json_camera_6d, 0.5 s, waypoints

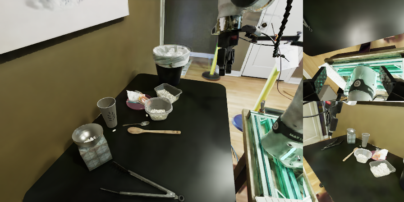R 314 -111 625, 6 96 27, 66 -24 71, 88. Camera 645, -3 -80 -60
{"arm": {"position": [0.314, -0.111, 0.625], "rotation": [-0.746, -0.131, 0.653, 0.663, -0.239, 0.709], "gripper": 0.088}}

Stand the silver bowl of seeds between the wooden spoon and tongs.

{"arm": {"position": [0.233, -0.139, 0.651], "rotation": [-0.674, -0.227, 0.703, 0.736, -0.288, 0.613], "gripper": 0.088}}
